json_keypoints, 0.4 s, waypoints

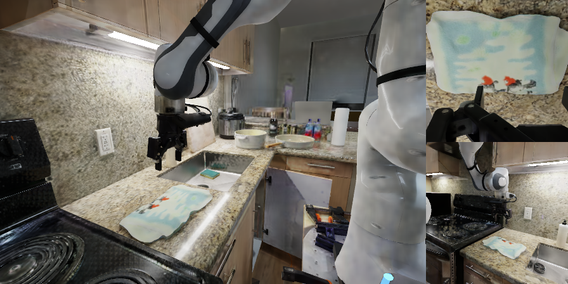R 537 -13 178, 11 -1 -99, 7 100 0, 88. Camera 167 438 392, 41 -88 -24, -91 -42 -2
{"arm": {"points": [524.4, -12.7, 297.8, 533.4, -67.1, 178.4, 540.7, 40.3, 178.5]}}

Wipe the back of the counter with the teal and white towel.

{"arm": {"points": [564.7, -28.3, 191.5, 567.2, -82.7, 71.7, 576.4, 24.5, 71.6]}}
